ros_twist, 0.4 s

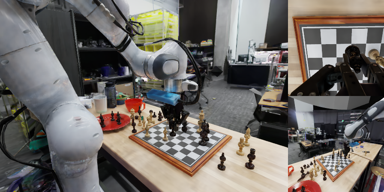R 394 -25 126, 1 1 -100, 2 100 1, 21. Camera -100 -405 431, 64 73 -26, 75 -66 -3

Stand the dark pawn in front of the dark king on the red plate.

twist: {linear: {x: -0.049, y: 0.267, z: 0.057}, angular: {x: 0.01, y: 0.00, z: -0.34}}
gripper: {position: 0.000}
